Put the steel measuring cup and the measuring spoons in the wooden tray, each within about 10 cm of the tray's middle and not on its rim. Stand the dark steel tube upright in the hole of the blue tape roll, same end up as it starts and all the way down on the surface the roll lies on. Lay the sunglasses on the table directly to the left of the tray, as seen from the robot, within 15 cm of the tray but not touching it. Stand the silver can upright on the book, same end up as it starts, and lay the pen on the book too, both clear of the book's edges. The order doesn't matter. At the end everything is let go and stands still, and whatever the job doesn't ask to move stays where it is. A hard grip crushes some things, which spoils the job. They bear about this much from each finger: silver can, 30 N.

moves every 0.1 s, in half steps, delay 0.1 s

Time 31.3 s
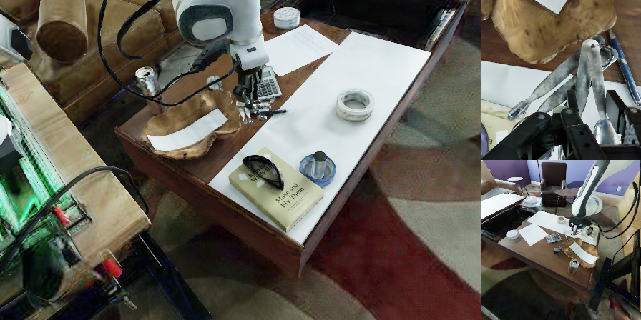C552 R491655417501600502541498591031e436495391

R413476515490398502490
R414478517491398504490
R414478517491398504490
R408482520492400508490
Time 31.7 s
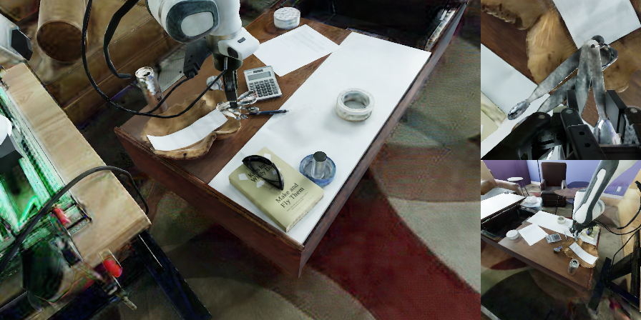C552 R478656420498600495492504600031e432493395

R405486523492400510490
R399496525493400512490
R395506526493398514490
R409530522496410516490
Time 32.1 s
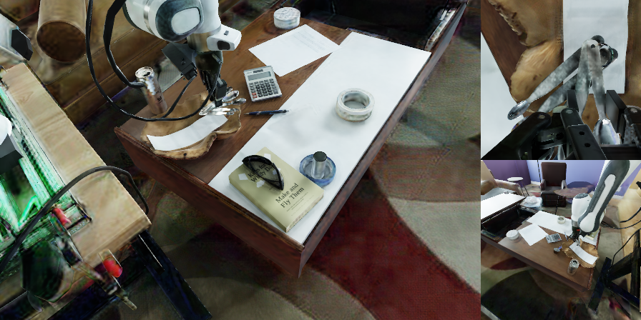C552 R465658424497599489446508584031e427493399

R426556518496424516490
R457566510498450511490
R484570510501470506490
R499558513503482503490
